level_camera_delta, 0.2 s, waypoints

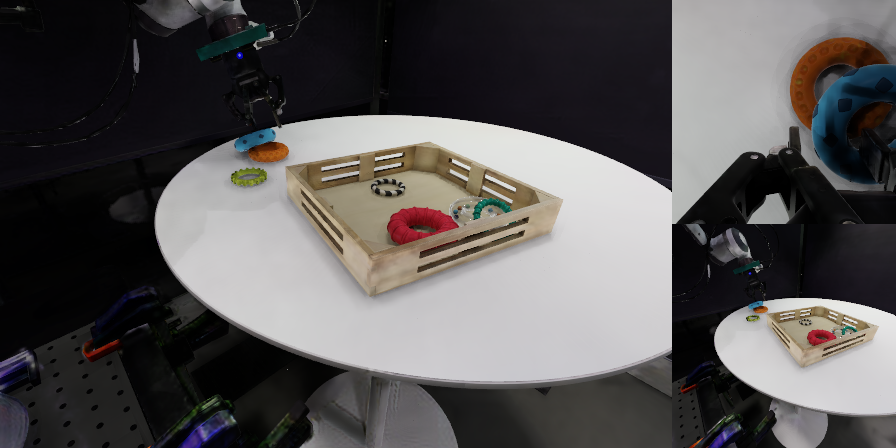R -155 211 767, 32 91 -27, -95 30 -12, 49. Camera 267, 0 52 85, 100 1 0

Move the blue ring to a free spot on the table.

R501508491500500501501
